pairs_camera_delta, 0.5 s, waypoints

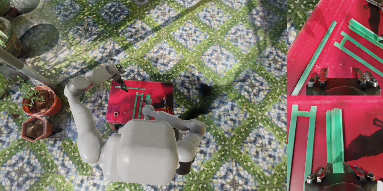R 38 128 1393, 1 5 100, 100 7 -2, 22. L -152 -55 1352, 34 48 81, 36 73 -58, 54. Camera 1378, 1 -31 -95

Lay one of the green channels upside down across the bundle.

R: position x=+1 y=-22 z=-59 rotation rx=+1.8 ry=-24.5 rz=+8.0 grip=-6 | L: position x=+34 y=+38 z=-43 rotation rx=-20.0 ry=+5.8 rz=-24.0 grip=+1
